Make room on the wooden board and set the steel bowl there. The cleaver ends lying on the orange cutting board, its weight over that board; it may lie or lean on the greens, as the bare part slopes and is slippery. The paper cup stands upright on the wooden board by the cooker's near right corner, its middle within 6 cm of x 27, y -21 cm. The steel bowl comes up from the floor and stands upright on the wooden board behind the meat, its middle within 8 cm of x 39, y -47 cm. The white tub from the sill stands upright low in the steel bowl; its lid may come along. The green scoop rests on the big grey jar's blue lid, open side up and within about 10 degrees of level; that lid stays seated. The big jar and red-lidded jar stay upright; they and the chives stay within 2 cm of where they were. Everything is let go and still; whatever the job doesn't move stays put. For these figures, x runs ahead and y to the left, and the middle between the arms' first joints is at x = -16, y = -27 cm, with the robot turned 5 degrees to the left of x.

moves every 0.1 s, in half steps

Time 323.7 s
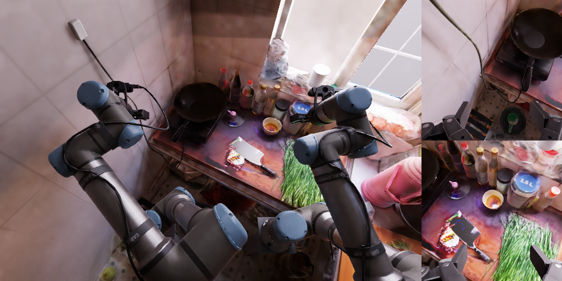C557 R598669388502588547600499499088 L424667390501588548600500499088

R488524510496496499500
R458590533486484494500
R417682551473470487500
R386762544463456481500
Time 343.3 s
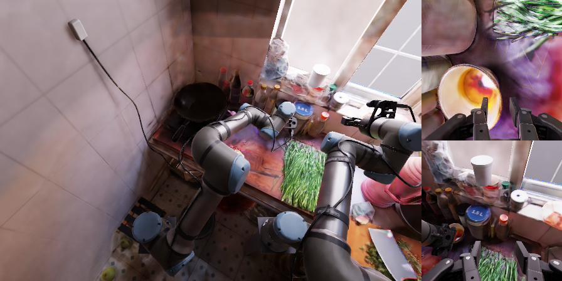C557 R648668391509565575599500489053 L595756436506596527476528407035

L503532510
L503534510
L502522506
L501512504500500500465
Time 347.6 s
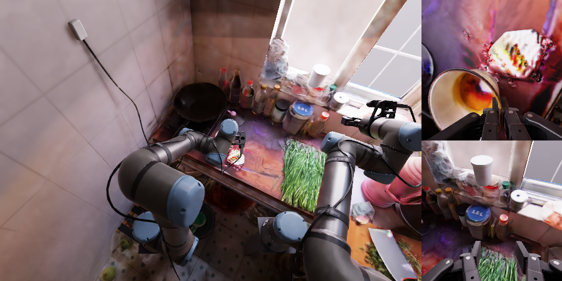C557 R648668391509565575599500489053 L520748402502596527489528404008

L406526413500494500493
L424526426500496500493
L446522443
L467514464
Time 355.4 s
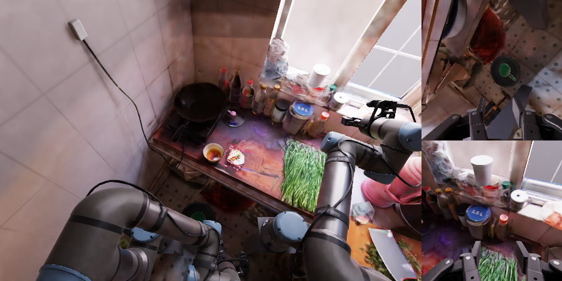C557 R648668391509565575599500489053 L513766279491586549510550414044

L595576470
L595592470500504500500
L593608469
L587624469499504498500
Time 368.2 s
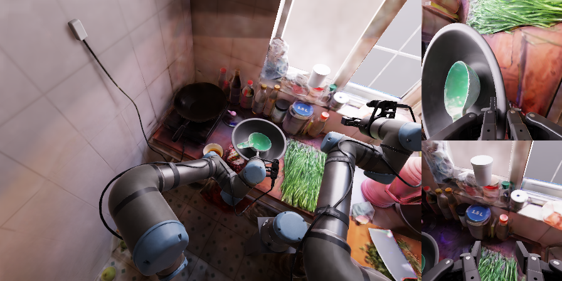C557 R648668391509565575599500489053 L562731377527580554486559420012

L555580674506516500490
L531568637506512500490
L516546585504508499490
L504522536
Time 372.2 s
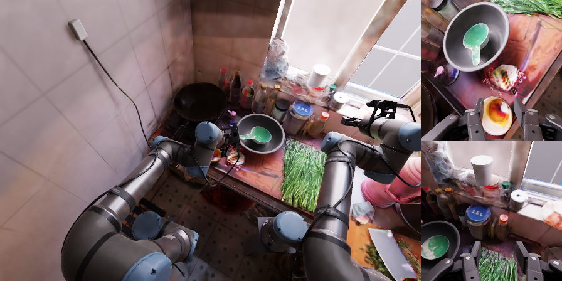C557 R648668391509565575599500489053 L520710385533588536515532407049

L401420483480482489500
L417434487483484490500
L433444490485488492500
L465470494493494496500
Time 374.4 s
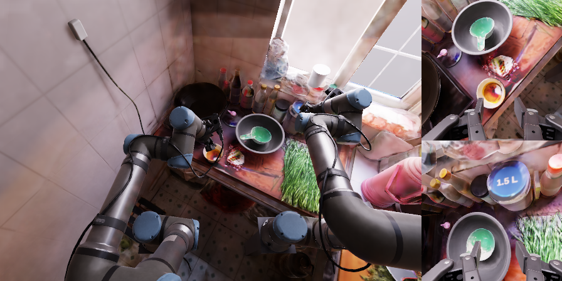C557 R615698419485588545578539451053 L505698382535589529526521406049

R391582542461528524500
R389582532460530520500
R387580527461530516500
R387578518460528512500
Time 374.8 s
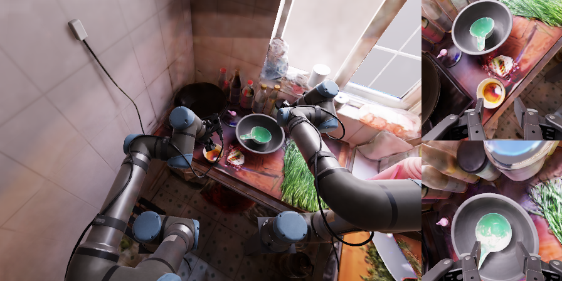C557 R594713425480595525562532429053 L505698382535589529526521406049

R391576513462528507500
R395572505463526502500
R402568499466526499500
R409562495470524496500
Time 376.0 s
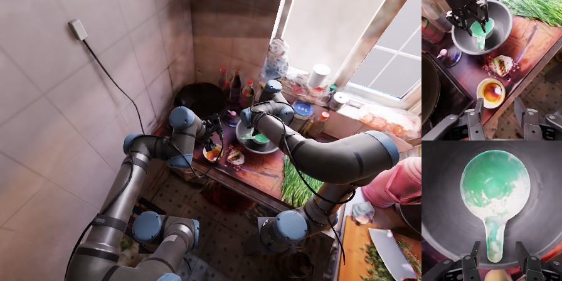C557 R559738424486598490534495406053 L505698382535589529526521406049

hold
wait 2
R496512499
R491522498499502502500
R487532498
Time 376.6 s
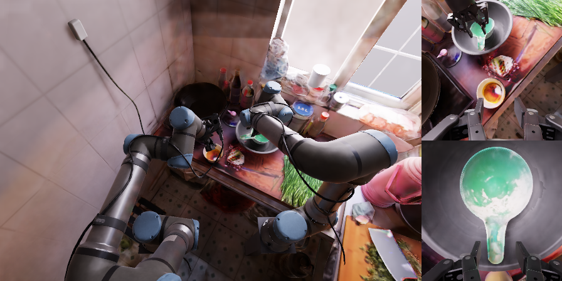C557 R558740424485598490534495406053 L505698382535589529526521406049

R489532497497502505500
R489532497497502505500
R493520498
R496522499
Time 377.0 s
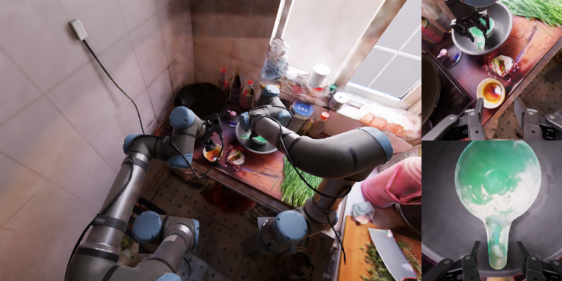C557 R556745423482598489533495406053 L505698382535589529526521406049

R497524497
R494534495
R494532495
R497524497
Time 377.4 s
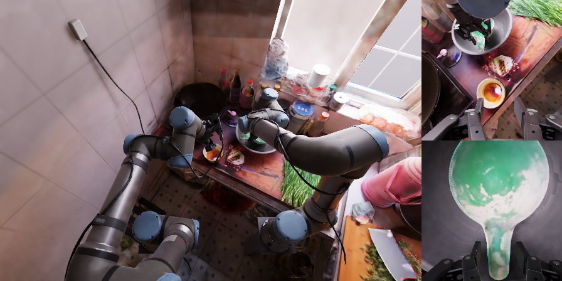C557 R555750423482598489533495406053 L505698382535589529526521406049

R499512498500500500460
R499502498500500500460
R500502500500500500460
R499500498500500500464
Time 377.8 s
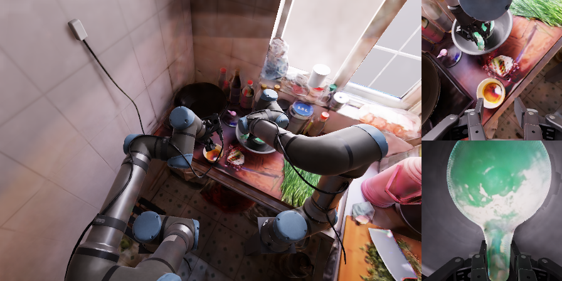C557 R555751423482598489533495406035 L505698382535589529526521406049

R499500498500500500466
R499500498500500500466
R500500500500500500466
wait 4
R502474499
R504446501
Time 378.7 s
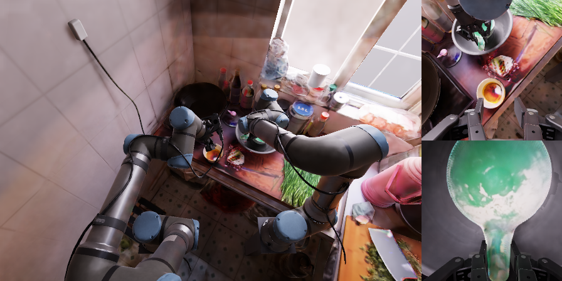C557 R555749422482598488533495406035 L505698382535589529526521406049

R515410502504494499490
R525396501505488496490
R539400499508476493490
R548414499508468491490
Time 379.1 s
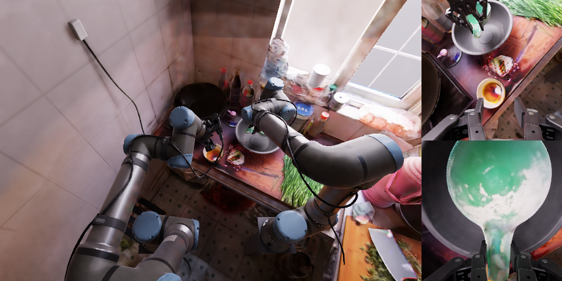C557 R560731422486598490542497409035 L505698382535589529526521406049

R556426498510462491490
R556428498510462493490
R554430499512462492490
R554430499510464491490
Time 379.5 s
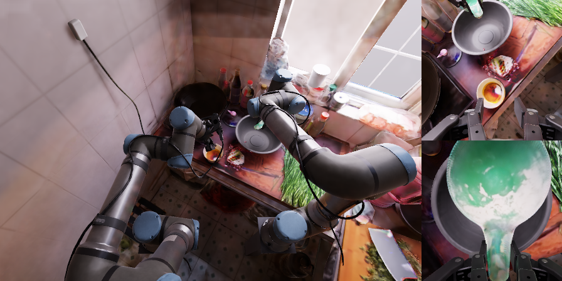C557 R570719421493600494563499422035 L505698382535589529526521406049

R554432499510464491490
R553434497510464491490
R543444498510470493490
R535452500508476493490
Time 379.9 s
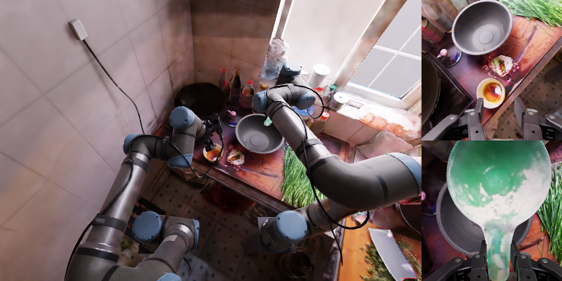C557 R579708421500600499578500437035 L505698382535589529526521406049

R521474500503488497490
R511488501502494499490
hold
hold
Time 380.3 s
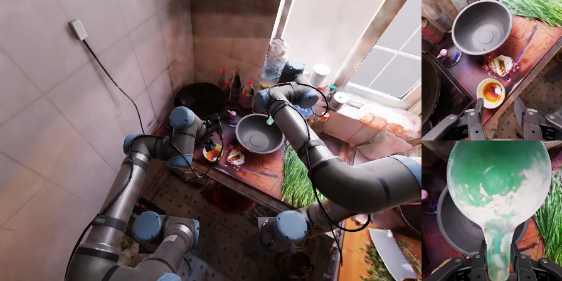C557 R580705421500600500581500441035 L505698382535589529526521406049

hold
hold
R509498504
R534496511500492500490
R569494522500486500490
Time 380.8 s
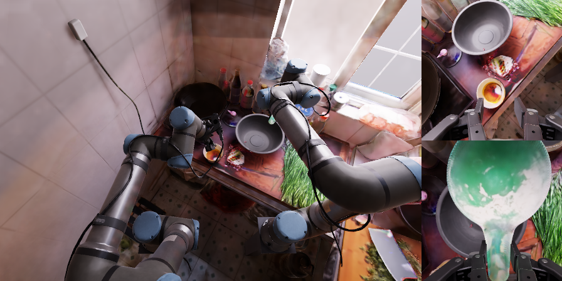C557 R584705422500600500582500443035 L505698382535589529526521406049

R603494531499478498490
R626492532499476498490
R639492526498472499490
R639494520498474501490
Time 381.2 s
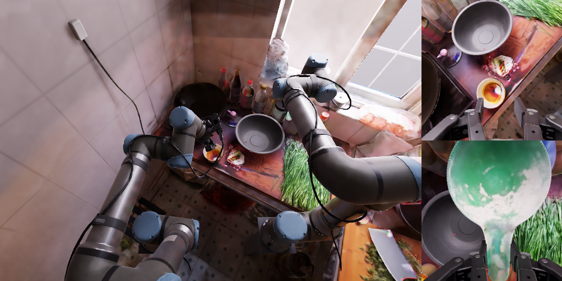C557 R607703427501600500590499457034 L505698382535589529526521406049

R629496513498476501490
R606498507500482500490
R569500501499488498490
R531502499499494498490
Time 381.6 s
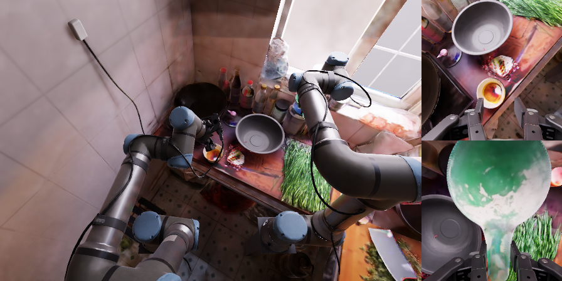C557 R624702428501600500594499466034 L505698382535589529526521406049

R506502500
hold
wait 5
R501512502
R500524500
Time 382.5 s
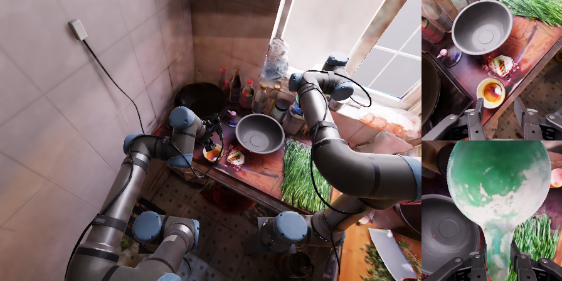C557 R625704428501600500594498467034 L505698382535589529526521406049

R500534500
R500534500
R500534500
R500522500500500500528
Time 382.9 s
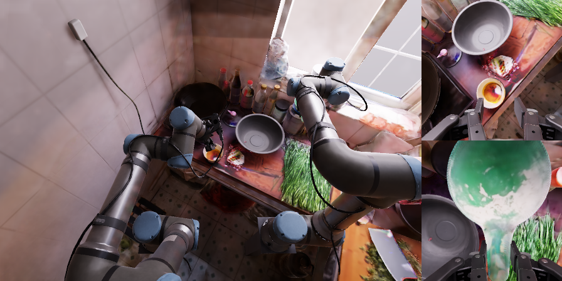C557 R625709428501600500594498467034 L505698382535589529526521406049

R499510498500500500528
R500500500500500500528
R500500500500500500520
R500500500500500500507
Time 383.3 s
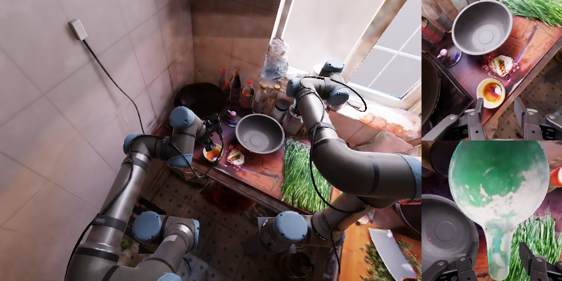C557 R625710428501600499594498467062 L505698382535589529526521406049

hold
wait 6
R501472502
R501446502
R508424519515502494500
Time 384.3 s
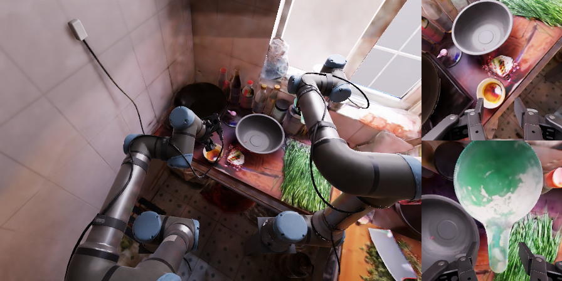C557 R625704429502600500594498467062 L505698382535589529526521406049

R514424533526504490500
R518434547537506485507
R520448546535508486507
R520456546537508483510
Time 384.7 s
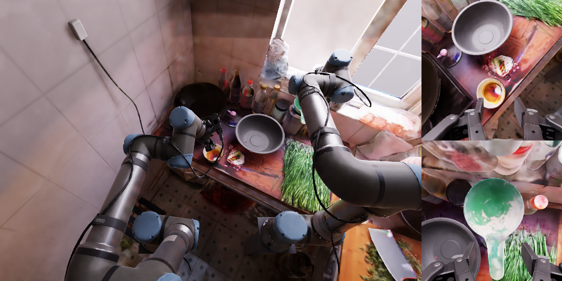C557 R629693437511597521593497463068 L505698382535589529526521406049

R520458546537508483500
R518458547539506483507
R518456549537506485500
R518454549537506485507
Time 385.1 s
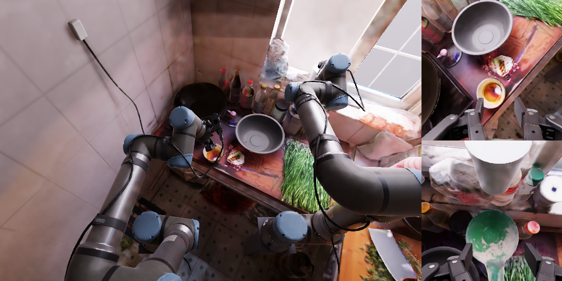C557 R632686446522588543591497458076 L505698382535589529526521406049

R520456548537506483500
R520456546537506483507
R520456546537506483500
R517456545537506485507
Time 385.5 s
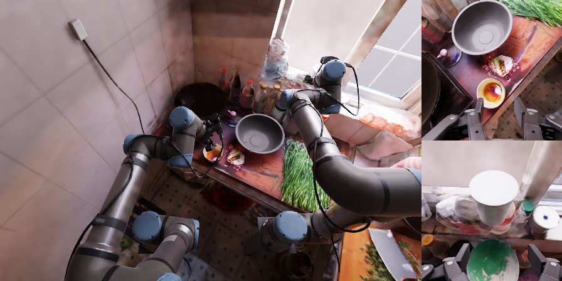C557 R636678454533572561589498454083 L505698382535589529526521406049

R517460545537506483500
R516466539530506487505
R513474532524506489500
R507486517513502494500
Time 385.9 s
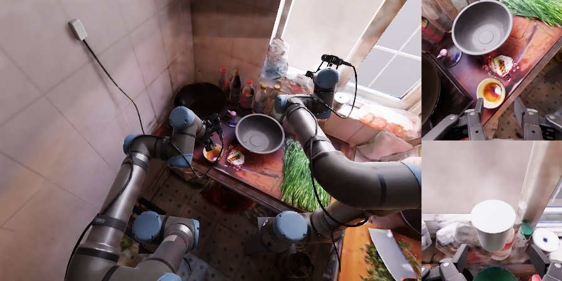C557 R639672461541557571587500450088 L505698382535589529526521406049

R500496506
hold
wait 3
R503506510
R506512519
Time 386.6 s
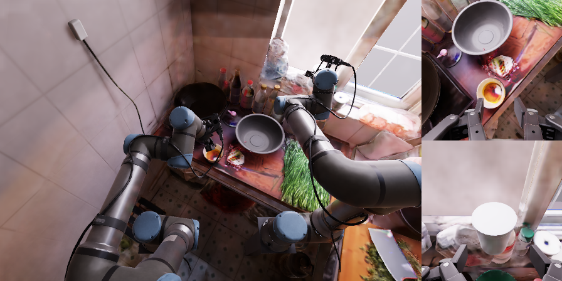C557 R639672462541555572587500451088 L505698382535589529526521406049

R508518527
R510518526
R510518526
R509514522
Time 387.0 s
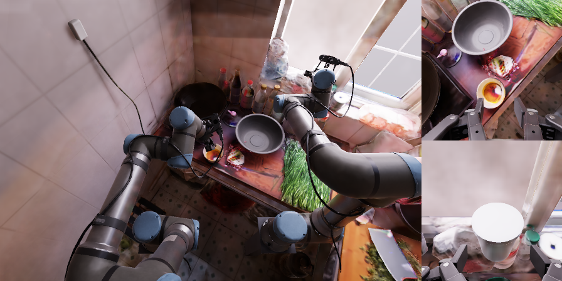C557 R640676467541556572587500451088 L505698382535589529526521406049

R510514520
R514514521
R516518525
R516518525
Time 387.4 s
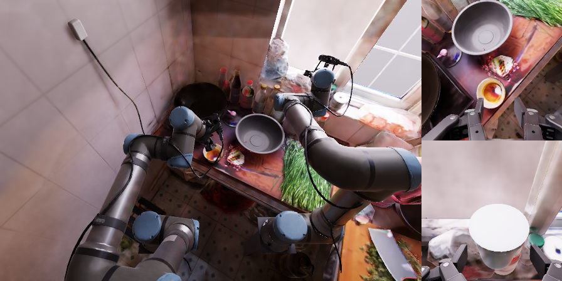C557 R642679471541556572587500451088 L505698382535589529526521406049

R516518525
R515518523
R516518525
R512514519
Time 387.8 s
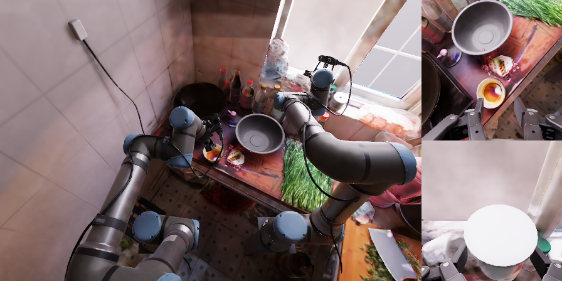C557 R644682475541556572587500451088 L505698382535589529526521406049

R510508512500500500460
R503502503500500500460
R502500499500500500460
R502500499500500500460
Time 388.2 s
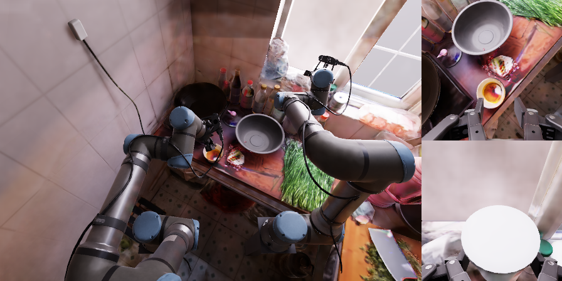C557 R645683476541556572587500451079 L505698382535589529526521406049

R502500499500500500460
R502500499500500500460
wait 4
R496470499
R493440496
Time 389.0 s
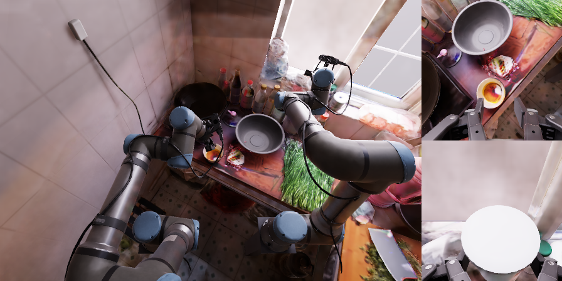C557 R645680476541556572587500451079 L505698382535589529526521406049

R462414478
R434412461
R412414448
R414418448
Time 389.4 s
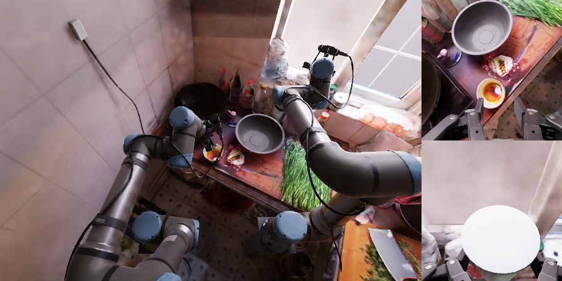C557 R634665469541556572587500451079 L505698382535589529526521406049

R412420447
R414420448
R426432455
R439442463
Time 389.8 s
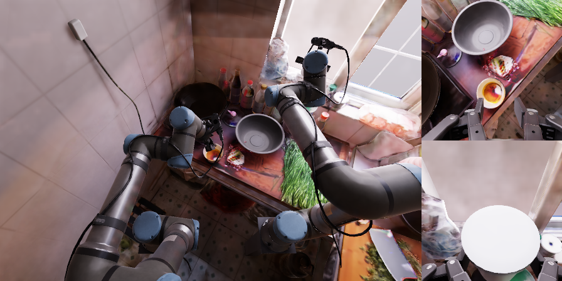C557 R619652460541556572587500451079 L505698382535589529526521406049

R467466480
R485484492
hold
hold
R495508504
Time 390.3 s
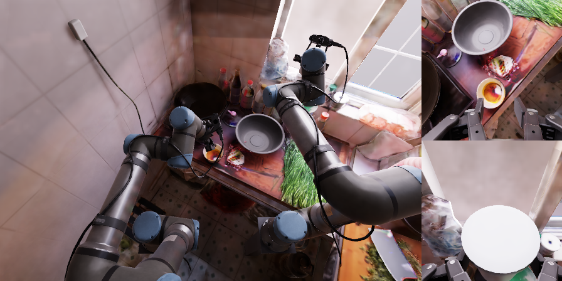C557 R616649458541556572587500451079 L505698382535589529526521406049

R479540512
R454586522499498502490
R429632527
R413666523498496501490
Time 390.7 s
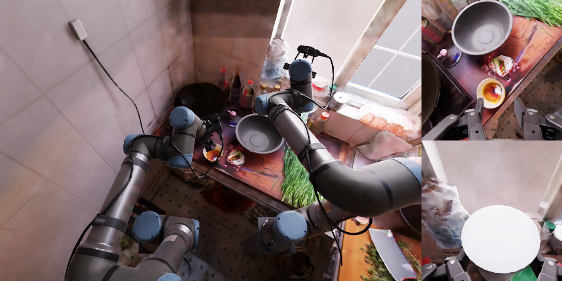C557 R608666462540556572588501452079 L505698382535589529526521406049

R403692511498494501490
R402706491498492501490
R403710468500494500490
R412708447500494500490
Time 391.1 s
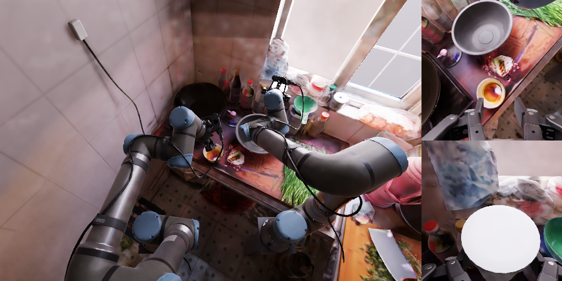C557 R590703459537557574589500455079 L505698382535589529526521406049

R425694428500494500490
R442670415500492500490
R459642408501494498490
R474616412501494498490
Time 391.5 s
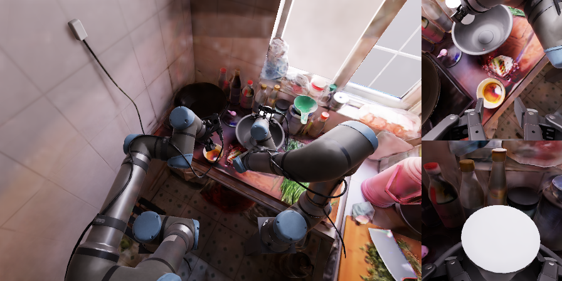C557 R580734444534556576591500459079 L505698382535589529526521406049

R486588423
R493560440500496500490
R495534462
R497514484
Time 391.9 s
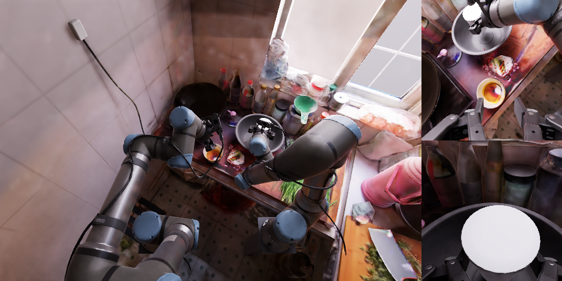C557 R579744434532556576592500461079 L505698382535589529526521406049

R499504496
hold
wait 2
R496512499
R493524498
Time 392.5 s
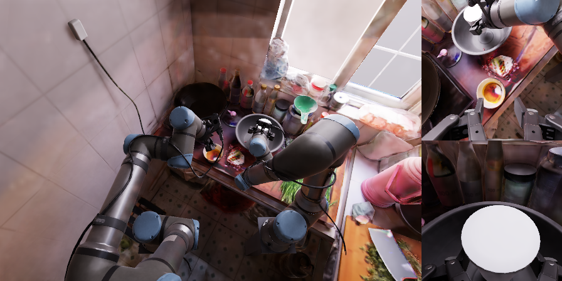C557 R578745434532556576592500461079 L505698382535589529526521406049

R489532497
R489530497
R489530497
R488530495
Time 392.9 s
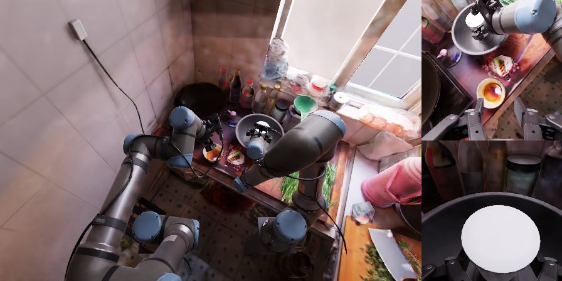C557 R576751433532556576592500461079 L505698382535589529526521406049

R488532495
R493520498
R498510499500498500514
R500500500500498500509
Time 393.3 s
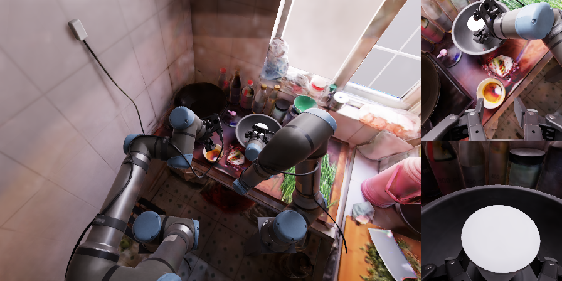C557 R575754433532556577592500461080 L505698382535589529526521406049

R500502500500500500509
R500500500500502500507
hold
hold
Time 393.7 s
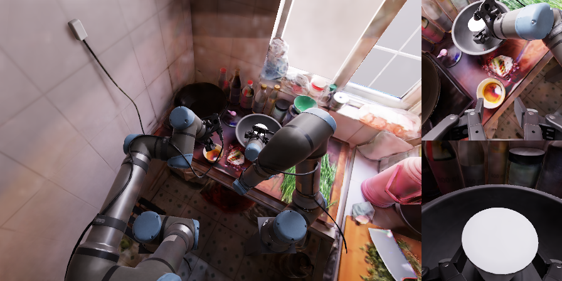C557 R575754432533556576592500461088 L505698382535589529526521406049

hold
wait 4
R492480479
R484460459
R473430435
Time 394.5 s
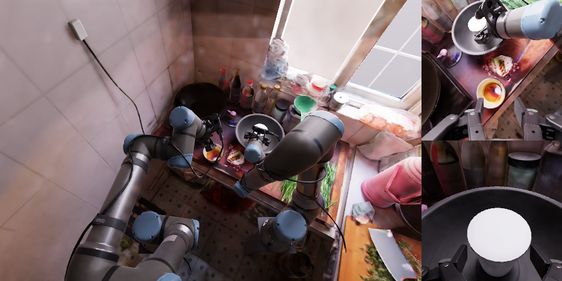C557 R573750428532556576592500461088 L505698382535589529526521406049

R470416425
R469400423
R473396429
R477394434
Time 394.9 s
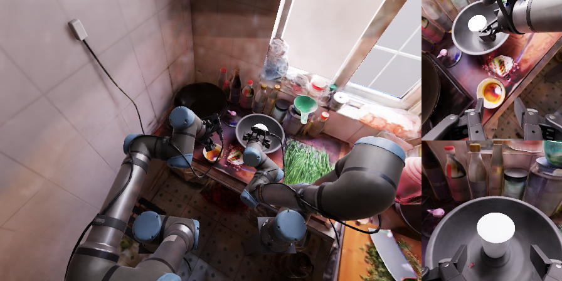C557 R568732414533556576592500461088 L505698382535589529526521406049

R477394436
R480410445
R483426455
R491462476
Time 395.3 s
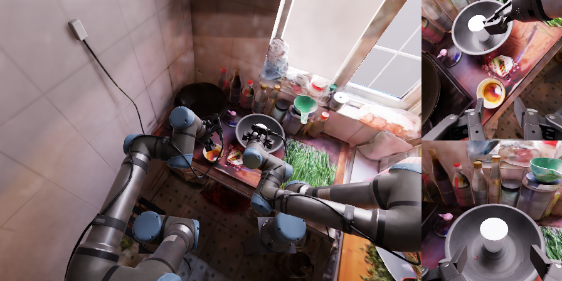C557 R564716405532556576592500461088 L505698382535589529526521406049

R495484491
hold
hold
hold
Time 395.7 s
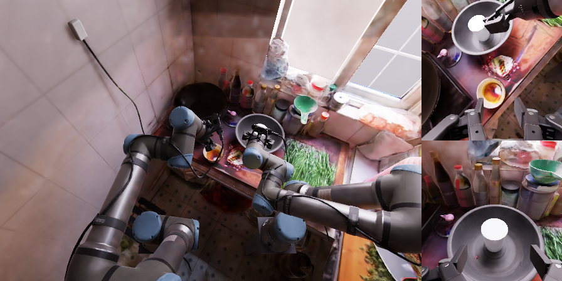C557 R564715404532556576592500461088 L505698382535589529526521406049

hold
hold
hold
hold
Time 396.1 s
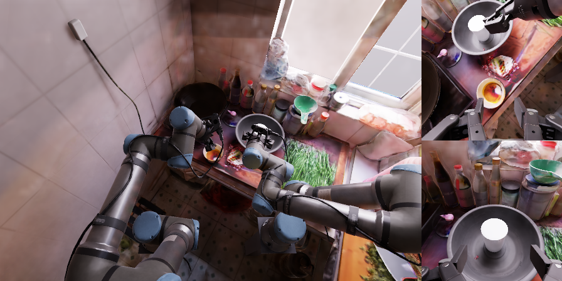C557 R564715404532556576592500461088 L505698382535589529526521406049

hold
hold
hold
hold
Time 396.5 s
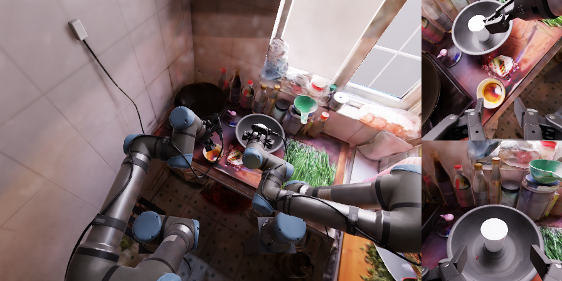C557 R564715404532556576592500461088 L505698382535589529526521406049

done
